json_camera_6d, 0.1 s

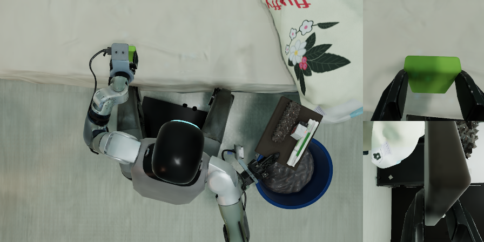R 305 109 1312, 78 -62 -1, 4 6 -100, 20. L -178 -221 1301, 4 -80 60, 100 5 0, 50. Camera 1895, -1 3 -100
{"right": {"position": [0.305, 0.109, 1.312], "rotation": [-0.623, -0.779, -0.072, 0.035, 0.063, -0.997], "gripper": 0.020}, "left": {"position": [-0.178, -0.221, 1.301], "rotation": [0.030, -0.602, -0.798, 0.999, 0.054, -0.003], "gripper": 0.050}}

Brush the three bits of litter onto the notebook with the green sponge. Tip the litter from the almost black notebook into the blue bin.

{"right": {"position": [0.312, 0.146, 1.329], "rotation": [-0.456, -0.888, -0.066, 0.037, 0.056, -0.998], "gripper": 0.000}, "left": {"position": [-0.177, -0.221, 1.301], "rotation": [0.029, -0.602, -0.798, 0.999, 0.053, -0.004], "gripper": 0.010}}
